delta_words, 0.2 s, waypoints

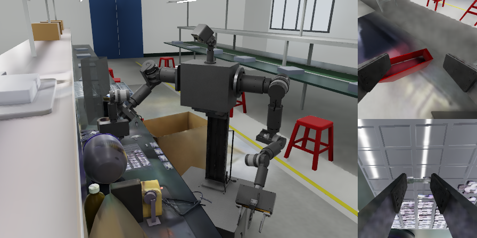R -352 694 1420, 0 100 -2, 92 1 38, 36. L 296 830 962, -34 66 -67, -89 1 46, 86. Base. Head -43 49. Camera 730, 0 34 94, 100 0 0

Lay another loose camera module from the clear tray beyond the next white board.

R right 70 away 10 ccw 32 close 7 L right 0 tipaway 0 B500500501 E500500
